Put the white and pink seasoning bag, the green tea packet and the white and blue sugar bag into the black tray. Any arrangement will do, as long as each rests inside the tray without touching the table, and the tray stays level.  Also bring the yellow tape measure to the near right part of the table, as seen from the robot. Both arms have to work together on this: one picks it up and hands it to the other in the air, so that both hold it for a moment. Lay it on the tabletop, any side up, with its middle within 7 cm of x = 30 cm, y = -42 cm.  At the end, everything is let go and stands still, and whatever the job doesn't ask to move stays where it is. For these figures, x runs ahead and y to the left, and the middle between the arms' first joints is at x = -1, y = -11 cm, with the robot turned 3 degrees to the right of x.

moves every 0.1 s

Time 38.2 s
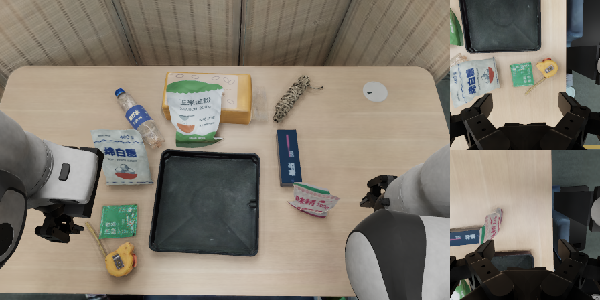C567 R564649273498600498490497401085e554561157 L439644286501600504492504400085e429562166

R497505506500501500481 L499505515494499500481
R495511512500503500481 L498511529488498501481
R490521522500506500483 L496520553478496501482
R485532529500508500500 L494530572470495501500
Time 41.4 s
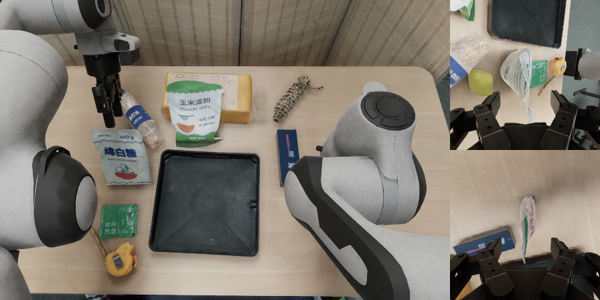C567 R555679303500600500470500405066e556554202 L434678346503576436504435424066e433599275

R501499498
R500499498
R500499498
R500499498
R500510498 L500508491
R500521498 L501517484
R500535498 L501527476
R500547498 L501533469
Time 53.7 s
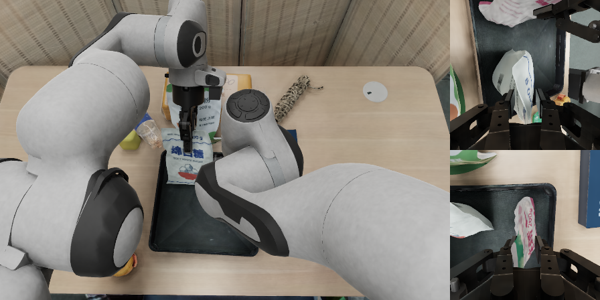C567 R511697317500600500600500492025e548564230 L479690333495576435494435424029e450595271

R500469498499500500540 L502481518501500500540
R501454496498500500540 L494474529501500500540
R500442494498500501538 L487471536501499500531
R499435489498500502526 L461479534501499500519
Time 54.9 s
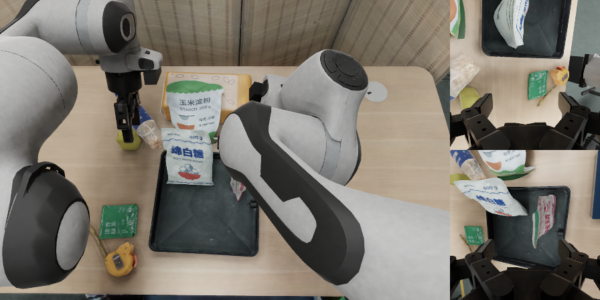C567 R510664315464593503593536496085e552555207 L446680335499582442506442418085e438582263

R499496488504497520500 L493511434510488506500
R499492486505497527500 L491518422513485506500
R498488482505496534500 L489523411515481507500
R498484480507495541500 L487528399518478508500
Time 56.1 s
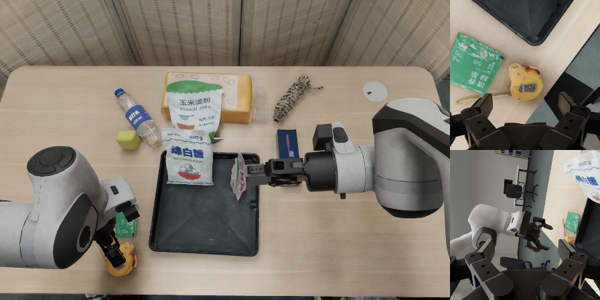C567 R510652300401513500513598513085e561558217 L437696273500597475555479419085e431554203

R500496509506502518500 L496503486506496502500
R500496513505503512500 L497504492505497502500
R501495514505503507500 L497505492504497502500
R501494514504504506500 L497506491504497502500
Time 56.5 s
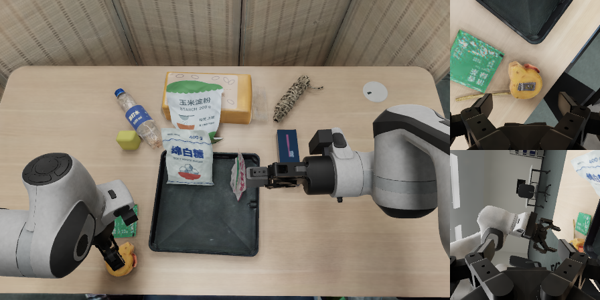C567 R510652300400505499505599514085e562560222 L436696272500597477556481419085e431554200

R501495513504504506500 L498505491503498501500
R500496512504504506500 L499502492
R501499509503503505500 L500499495
R501502507502502503500 L500498498
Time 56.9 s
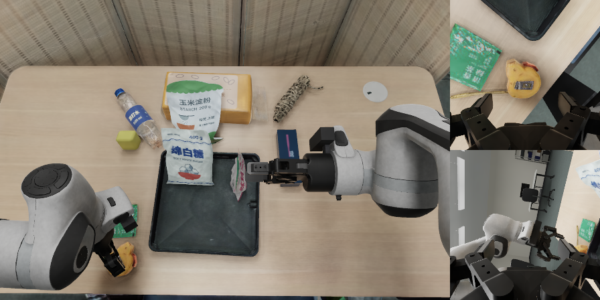C567 R510651302400501502501599516085e562560223 L436697270499598479558483420085e431554198

R501502504 L500498501
R500501502
hold
R498498500
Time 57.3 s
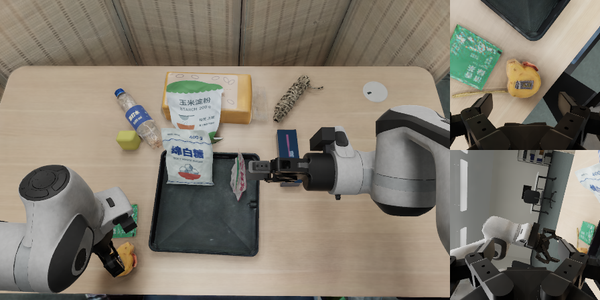C567 R511652303400500503500599517085e563561225 L436697270499598480558484420085e430554196

R498498499
hold
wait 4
L499513498
L499524496499499500500
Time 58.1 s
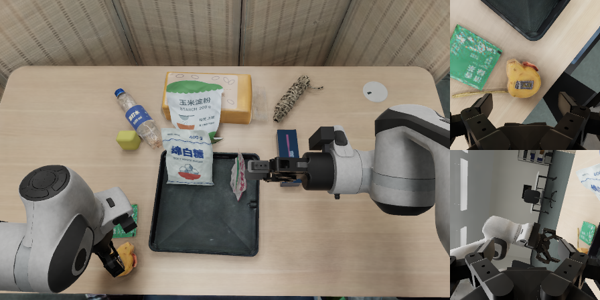C567 R510651303400499502500598517085e563561225 L436697270499598481558484420085e431554198

L499536493
L498545491498498501500
L498543491498498501500
L498538493498498500500
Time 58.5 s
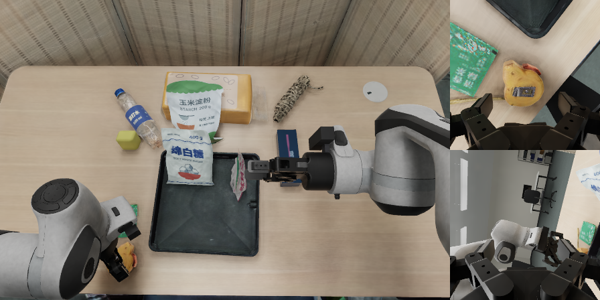C567 R510651303400499502500598517085e563561225 L435707268499598481558485420085e432554207

L499532495
L499527496
L500524497
L500522497
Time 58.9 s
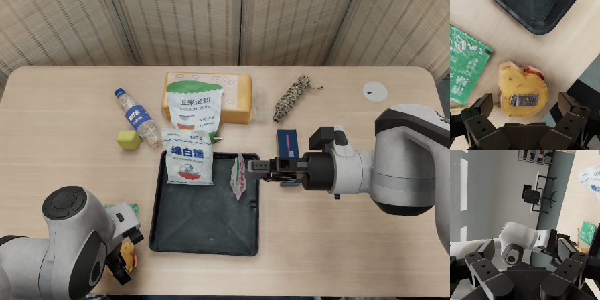C567 R510651303400500502500598517085e563561225 L435714266498598480558485420085e433555218

L501517497
L501512498
L501507499
L502504501
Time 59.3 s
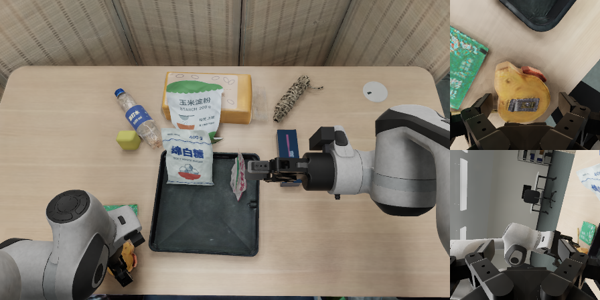C567 R510651303400500502500598517085e562561224 L435717265498598479558484420085e433556222

L502503502
L502503501
L501503501
L501503500
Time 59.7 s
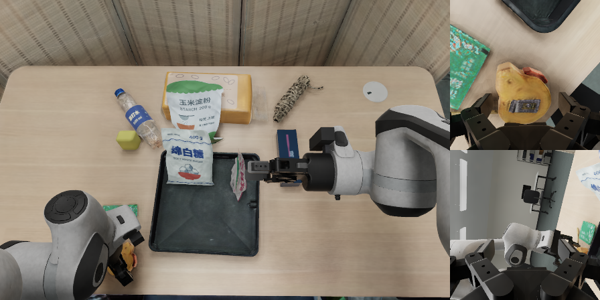C567 R510651303400500503500599517085e562561224 L435717266499598480560484421085e433556222

L501502500
hold
L501500502
L501499502
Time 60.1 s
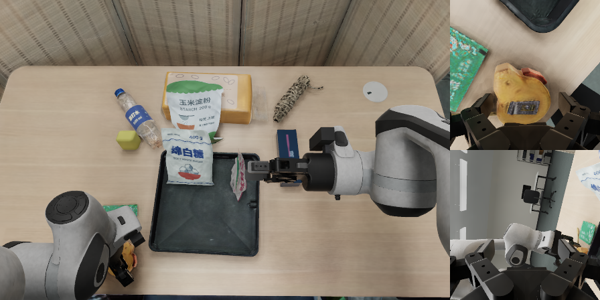C567 R510651303400500503500599517085e562561224 L435718265500598480559484421085e433557223

L500499502
hold
hold
hold
hold
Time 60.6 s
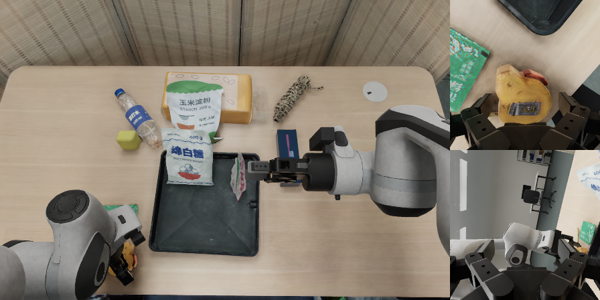C567 R510651303400500503500599517085e562561224 L435718266500598480559484421085e433557223

L499500499499500500460
L499500499499500500460
L500500499499500500460
L500500499500500500460
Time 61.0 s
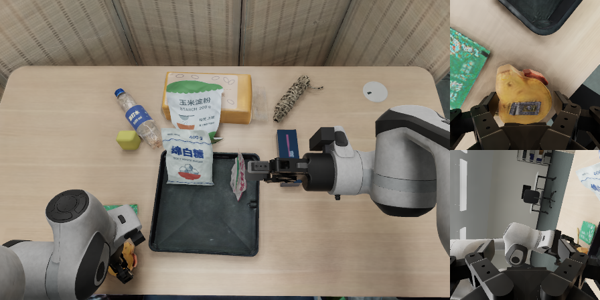C567 R510651303400500503500599517085e562561224 L435718266500598480559484421071e433557223

L500500499500500500460
L500500499500500500460
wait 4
L500486504500502500490
L500472508500505500490
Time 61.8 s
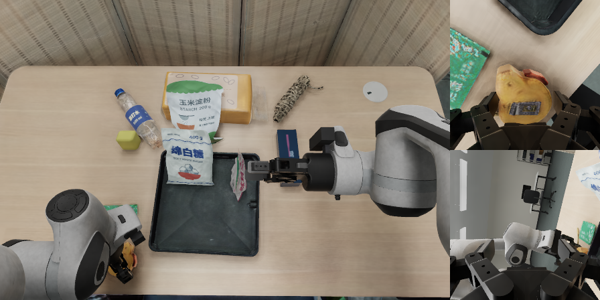C567 R510651303400500503500599517085e562561224 L435718266500598479559484421071e433557223

L501453515500508500490
L502435523502511501490
L508423531505515497490
L513417535507518493490
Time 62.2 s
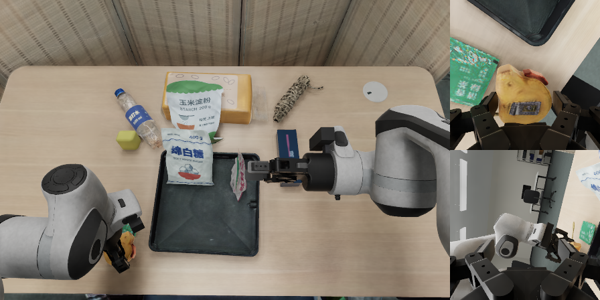C567 R510651303400500503500599517085e562561224 L437707271499597475552479417071e432555214

L522418540509521487490
L531420543509523481490
L537424545508524478490
L538426547508525477490
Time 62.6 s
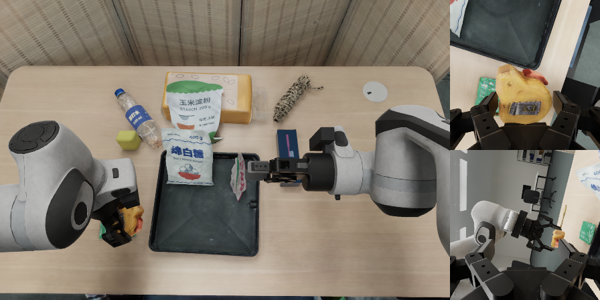C567 R510651303400500503500599517085e562561224 L445685284511598482527479406071e429554200

L543430546507526477490
L548432544507527477490
L547445534506519472490
L543459526503512467490
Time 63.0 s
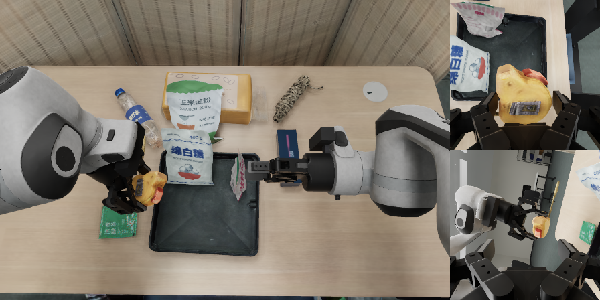C567 R510651303400500503500599517085e562561224 L463664298538591484494485401071e427554201

L537473518501506463490
L533481513499503461490
L534484510499501461490
L538484508498501460490
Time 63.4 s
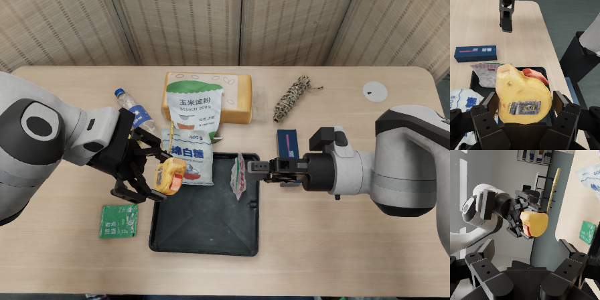C567 R510651303400500503500599517085e562561224 L475658301572567483486490402071e427554209

L541484507499501461490
L541484506499501461490
L536486506499501466490
L531487505499501469490
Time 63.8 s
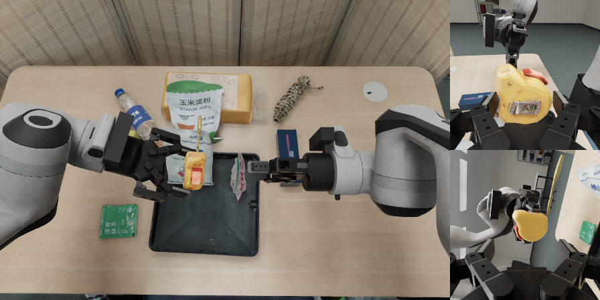C567 R510651303400500503500599517085e562561224 L488654303593533483483496401071e431556221

L524489504499502476490
L518489503499502480490
L510489502499502488490
L504489502500501493490
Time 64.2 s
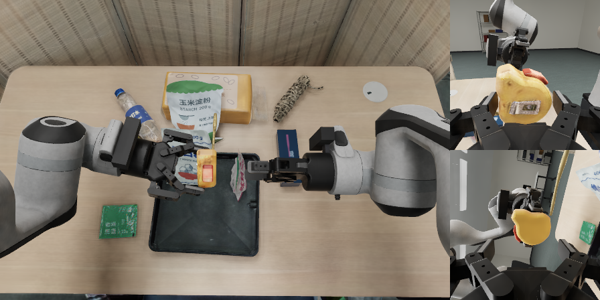C567 R510651303400500503500599517085e562561224 L493654304597516482482498402071e435559231

L501488501500501496490
L500487499500501497490
L500487498
L499488497
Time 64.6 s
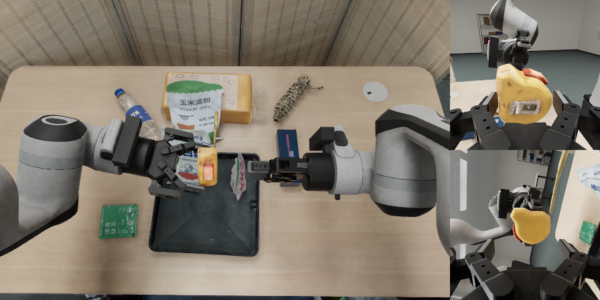C567 R510651303400500503500599517085e562561224 L494654304597514482482499402071e436560232

L499490498
L498492498
L498494498
L498496498
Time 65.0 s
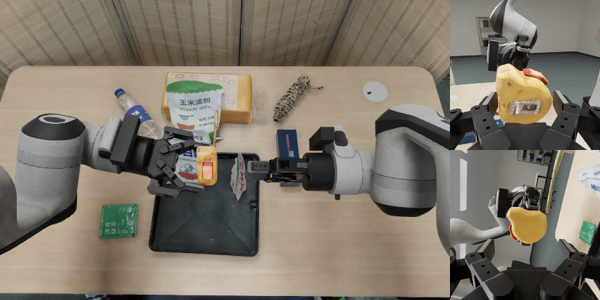C567 R510651303400500503500599517085e562561224 L494652304597513481481499402071e436560232

L499497498
L500497497
L501497497
L501498497
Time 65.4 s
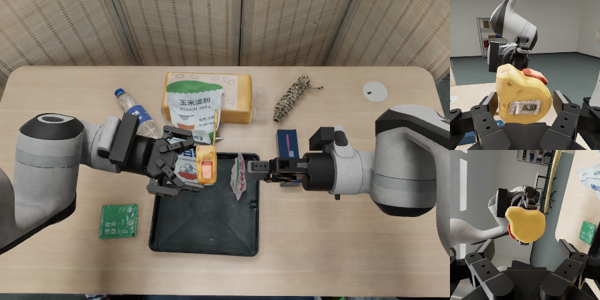C567 R510651303400500503500599517085e562561224 L494651304598512482481499402071e435559232

L500500497
L499501497
L499502498
L499503498
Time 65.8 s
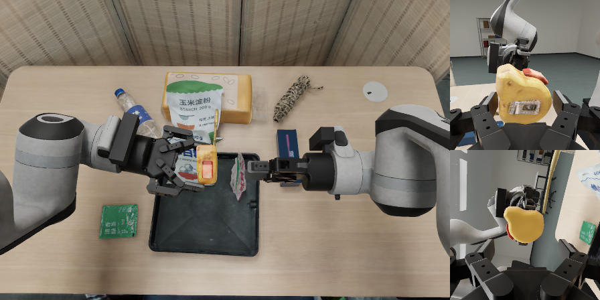C567 R510651303400500503500599517085e562561224 L494651304598512482482499402071e435559231

L499503498
L499502499
hold
hold
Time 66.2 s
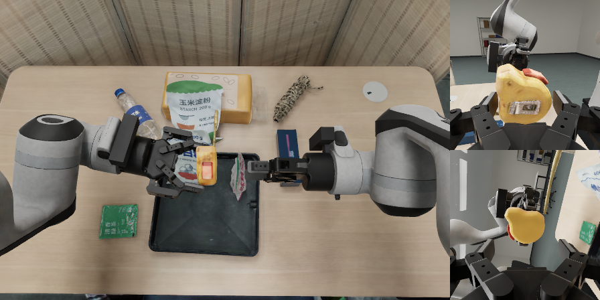C567 R510651303400500503500599517085e562561224 L494651304598512482482498402071e435559231

hold
hold
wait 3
R491500501
R482500502501500500500
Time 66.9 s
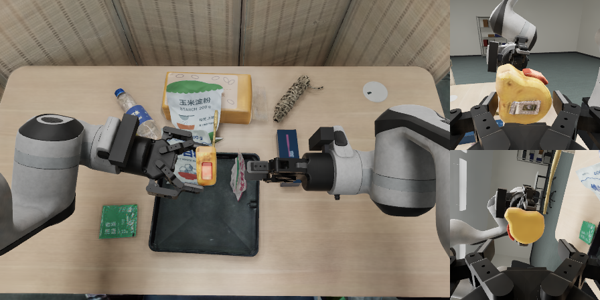C567 R509651303400500502501599517085e562561224 L493651304597513481482499402071e435559231

R472499503
R466498505
R467497505
R471497504
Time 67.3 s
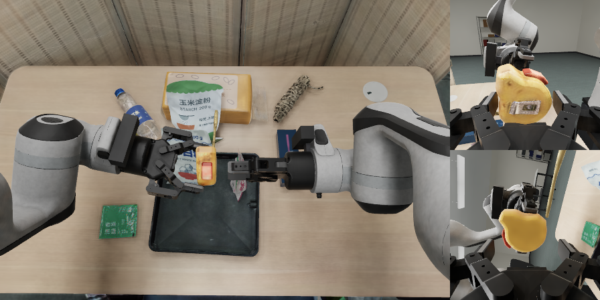C567 R500652303400501501501598518085e560561224 L493651304597513481482499402071e435559231

R476497503
R480497503
R483497503
R484497503
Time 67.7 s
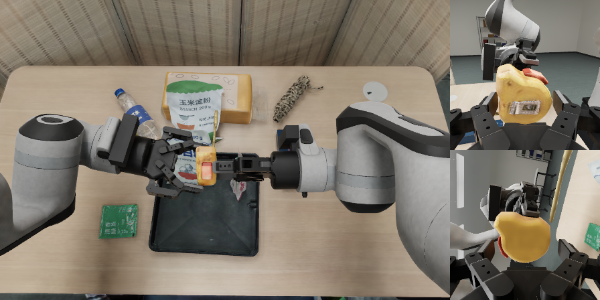C567 R494652303400501500501598518085e558561224 L493651304597513481482499402071e435559231

R489497503
R493497502
R497497502
R499497503
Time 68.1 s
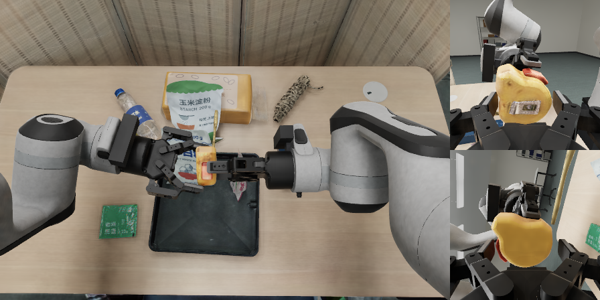C567 R492652303400501500501598518085e557561224 L493651304597513481482499402071e435559231

R499497503
R499497503
R499497501
hold
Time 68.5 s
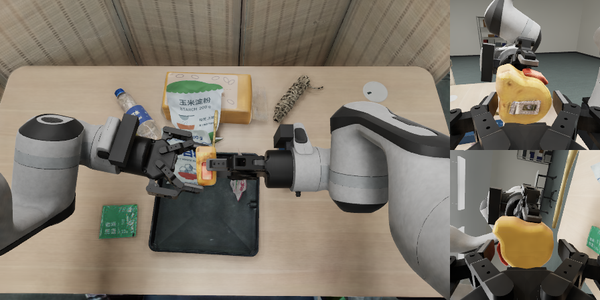C567 R491651304400500502501598518085e557561224 L493651304597513481482499402071e435559231

R500499498
R501499498
R502500497
R502499498
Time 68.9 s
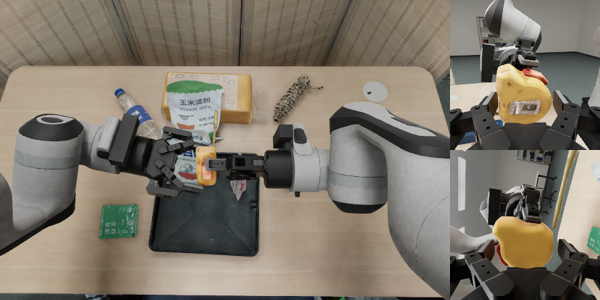C567 R491651304400500502500598517085e557561224 L493651304597513481482499402071e435559231

R502499498
R501498499
R501498499
hold
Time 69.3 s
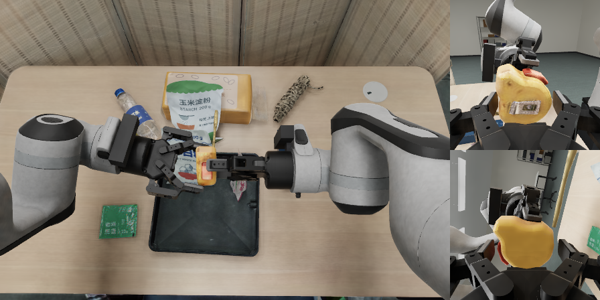C567 R492651304400500503500598517085e557560224 L493651304597513481482499402071e435559231

hold
hold
hold
hold
hold
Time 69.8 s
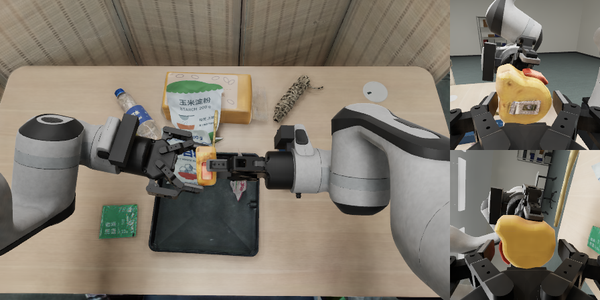C567 R492651304400500503500598518085e557560224 L493651304597513481481499402071e435559231

R500501500501500500460
R500501500501500500460
R500501500501500500460
R499500500501499500460
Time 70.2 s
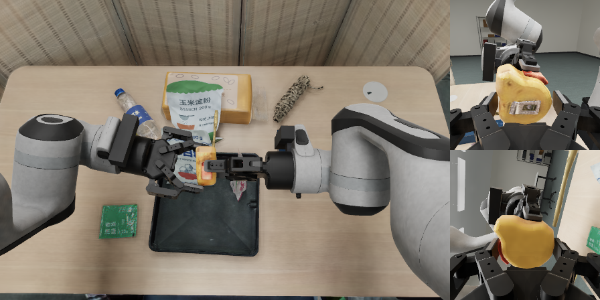C567 R492651304400500503501598518069e557560224 L493651304597513481481499402071e435559231

R499500500501499500460
R499500500501499500460
hold
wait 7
L501500500500500500515
